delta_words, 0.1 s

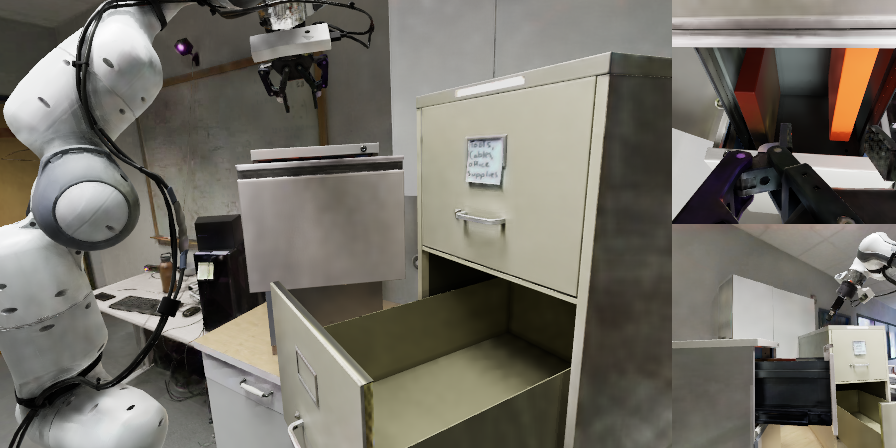R -70 -91 816, 7 81 59, -100 9 0, 55. Camera 675, -1 21 98, 100 6 0

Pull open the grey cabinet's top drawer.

R right 5 down 38 away 24 tipnear 4 ccw 2 tipleft 1 open 1
